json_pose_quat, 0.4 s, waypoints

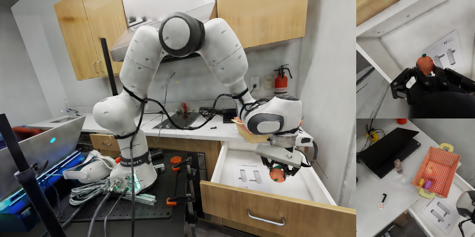R 592 14 121, 3 12 -99, -72 69 6, 45. Camera 268 -541 573, -11 96 -27, 99 8 -13
{"arm": {"position": [0.592, 0.014, 0.121], "rotation": [0.039, -0.389, 0.919, 0.050], "gripper": 0.045}}

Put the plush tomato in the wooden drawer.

{"arm": {"position": [0.603, 0.009, 0.088], "rotation": [0.038, -0.413, 0.909, 0.036], "gripper": 0.005}}
